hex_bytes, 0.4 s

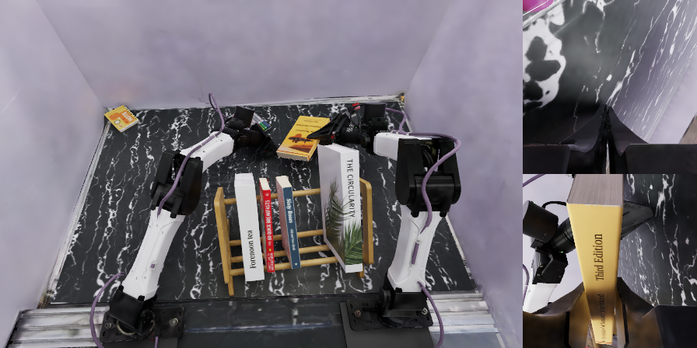R 149 723 616, -81 36 46, 31 93 -18, 19. L 46 819 653, 65 64 42, 55 -77 32, 0. Camera 830, -1 83 56, 100 2 0

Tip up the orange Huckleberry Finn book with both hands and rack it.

7DA7107DA7DD8327AEF268968317287EF8217F9FFF
